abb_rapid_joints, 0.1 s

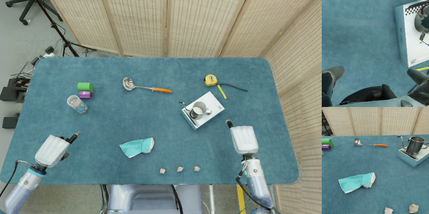R joints 19 -68 8 -113 -62 75 -50, 375 -328 146, 26 0 -97, 91 34 25, 95, tips -10 75 130, -26 159 134, -26 77 91, -40 74 78, -56 68 70. L joints -16 -71 4 -79 101 84 15, 330 335 133, 33 -23 -92, 76 -51 40, 96, tips 0 70 133, 12 159 139, 25 76 97, 36 77 77, 51 74 68. Camera 221 -25 869, 36 -1 -93, 1 -100 1
T_ROB_R: MoveAbsJ [19.0,-67.8,8.2,-112.9,-62.2,74.9,-50.4], vmax, fine, tool0;
T_ROB_R: g_MoveTo 95.0;
T_ROB_R: Set_thumb [-9.6,75.1,129.6];
T_ROB_R: Set_index [-26.0,159.2,134.4];
T_ROB_R: Set_middle [-25.7,76.7,90.6];
T_ROB_R: Set_ring [-40.2,73.6,77.6];
T_ROB_R: Set_little [-55.7,67.9,70.2];
T_ROB_L: MoveAbsJ [-15.9,-71.4,3.7,-78.8,100.6,83.8,14.9], vmax, fine, tool0;
T_ROB_L: g_MoveTo 96.0;
T_ROB_L: Set_thumb [-0.4,70.2,132.8];
T_ROB_L: Set_index [11.9,159.1,139.3];
T_ROB_L: Set_middle [24.9,75.8,97.5];
T_ROB_L: Set_ring [35.6,77.1,77.1];
T_ROB_L: Set_little [50.8,74.0,67.5];

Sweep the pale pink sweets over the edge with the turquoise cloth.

T_ROB_R: MoveAbsJ [22.4,-69.5,9.8,-115.2,-57.3,75.7,-57.0], vmax, fine, tool0;
T_ROB_L: MoveAbsJ [-19.9,-72.2,5.3,-75.8,105.3,83.0,16.0], vmax, fine, tool0;
